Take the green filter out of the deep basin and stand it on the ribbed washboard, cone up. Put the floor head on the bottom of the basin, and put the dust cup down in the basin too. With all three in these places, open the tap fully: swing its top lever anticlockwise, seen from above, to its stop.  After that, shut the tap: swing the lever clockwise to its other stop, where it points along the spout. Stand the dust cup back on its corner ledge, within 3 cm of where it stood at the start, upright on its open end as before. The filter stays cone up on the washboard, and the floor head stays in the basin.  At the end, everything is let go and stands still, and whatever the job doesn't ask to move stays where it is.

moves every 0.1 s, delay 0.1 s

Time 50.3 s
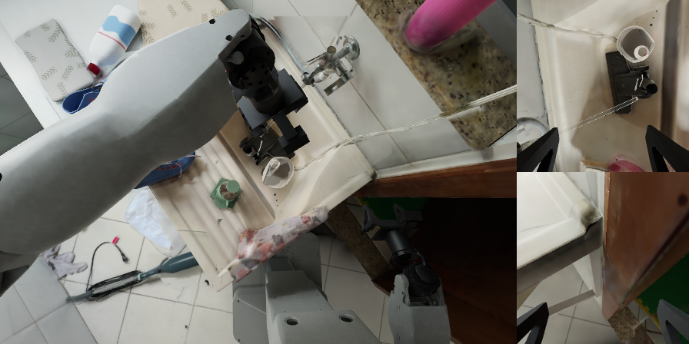C584 R602668240501562578600498500089e598649090 L519616288535594493419527448072e415569223

L502525486486487493500
L502526486486487493505
L501527485485487494500
L502526486485487494506
L502525486486487494505
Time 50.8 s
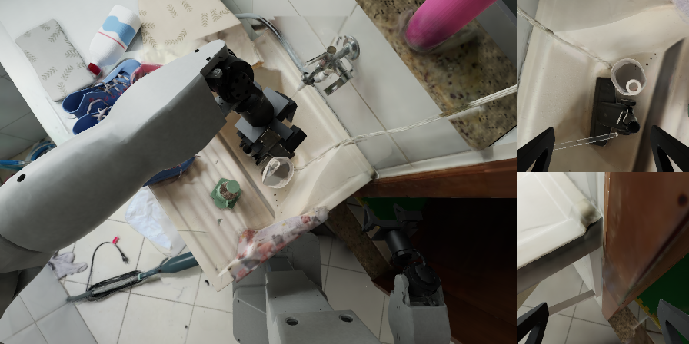C584 R602668240501562578600498500089e598649090 L519627283547586482437519425079e413577219

L502524486486486494506e493524487
L502524487486486493500e493524486
L503525487486486493506
L501525487485487494500
L502530487490491496500
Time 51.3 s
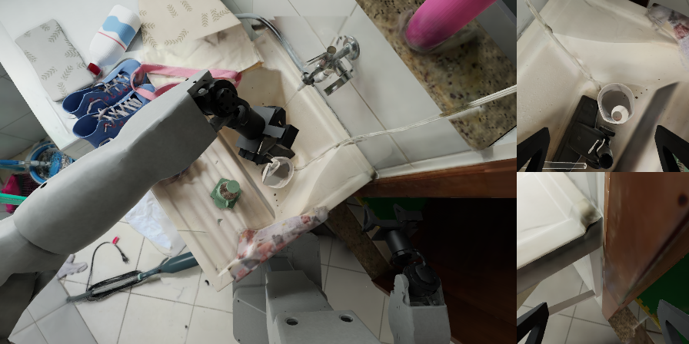C584 R602668240501562578600498500089e598649090 L520636278561576477459505409087e410586214

L502536487494495497500
L503532488496497498500
L504529490497499498500
L505524492e503516495
L505520494e503515496
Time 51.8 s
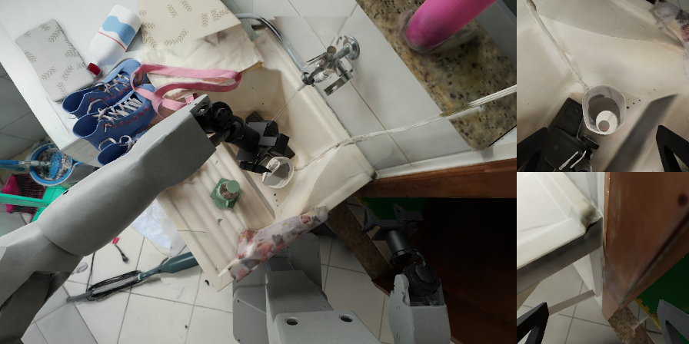C584 R602668240501562578600498500089e598649090 L519650275565572476467499406088e410592211

L507518493
L507515493
L505511495
L505510495
L505510495
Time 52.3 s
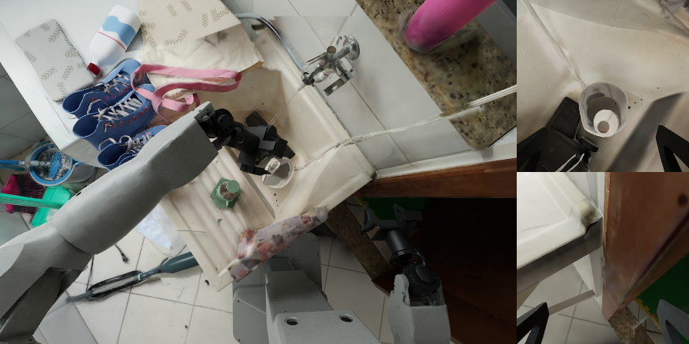C584 R602668240501562578600498500089e598649090 L520657274565572476467499406088e411596210

L506510495
L506510494
L505508495
L505505495
L505503496
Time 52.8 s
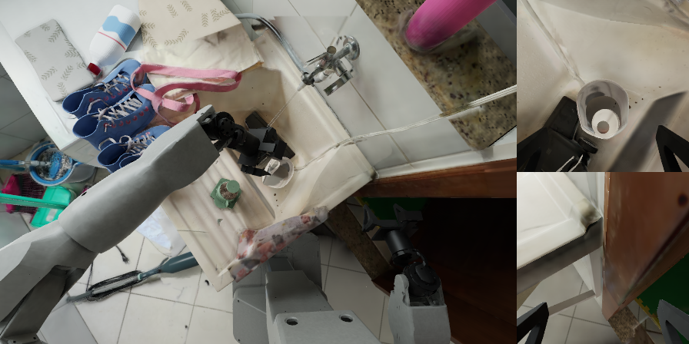C584 R602668240501562578600498500089e598649090 L520659274565572476467499406088e411597210

L505502496
L505502496
L503502496
L502501498
hold
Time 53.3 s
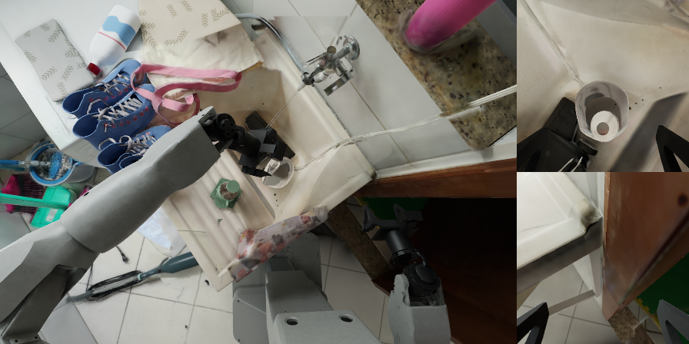C584 R602668240501562578600498500089e598649090 L520660273566571476467499406088e411598210

hold
hold
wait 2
L505511497500498500500
L510522494500496500500
L513530489499497501500
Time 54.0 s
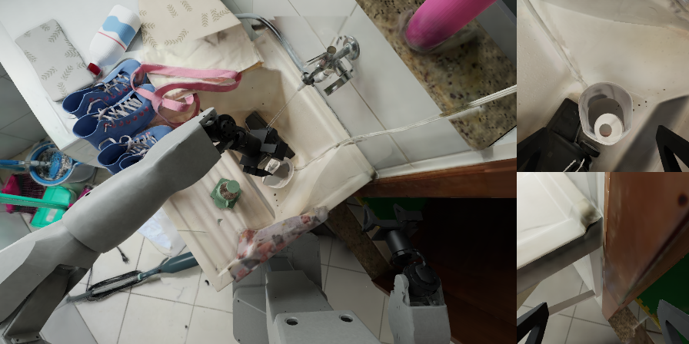C584 R602668240501562578600498500089e598649090 L522662274567571479469501405088e412599210

L514531487
L513526492
L511522497
L508518498
L507515498e506513498
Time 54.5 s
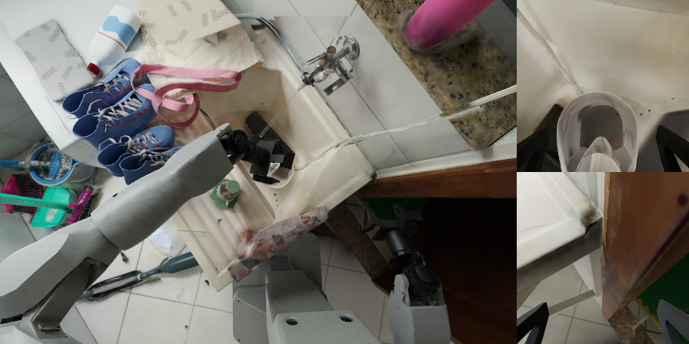C584 R602668240501562578600498500089e598649090 L528675270567571479471499404088e416605210

L504509498500500500470e504510497
L502505498500499500470
L499502499500500500482
L498501500500500500486
L498500501500500501486
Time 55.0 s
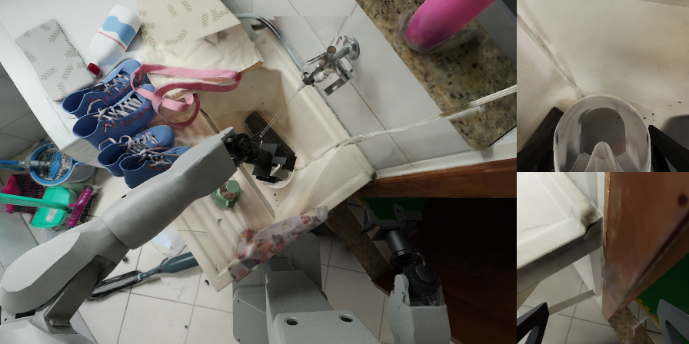C584 R602668240501562578600498500089e598649090 L530678269567571479471499404073e417608210

L498499501500500501486
L499489501
L499481500
L499474499
L501468503
L501475506
L501487505
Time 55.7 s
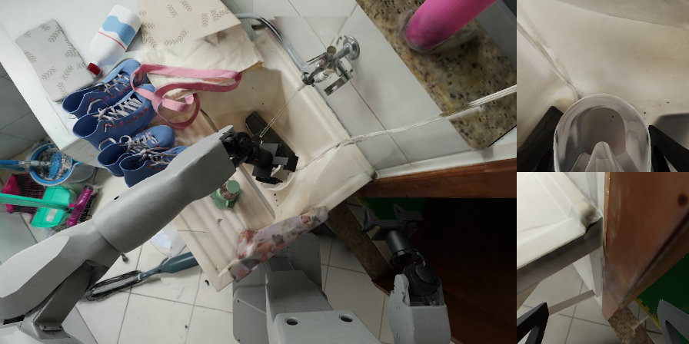C584 R602668240501562578600498500089e598649090 L530671268566572478471498404073e415605209

L501495502
L500497500
L500497500
L501497500
L501498500
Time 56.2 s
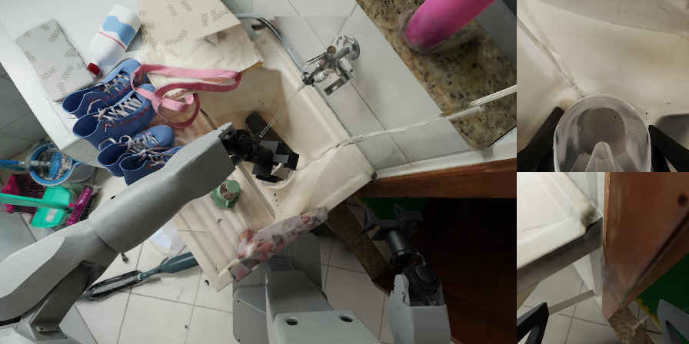C584 R602668240501562578600498500089e598649090 L529670269566572479471499404073e415604210

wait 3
L500475501
L500451501
L500435503
L500434508503499499490
L499439505502498500490e492486499
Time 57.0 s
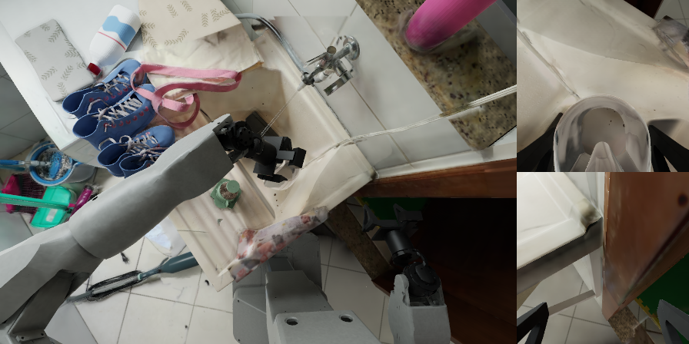C584 R602668240501562578600498500089e598649090 L530651268567571479471498404073e412598210

L498443500500498500490e493489498
L499445500500494500490
L498447498499491501490
L501443500501489500490
L505440503502488499490
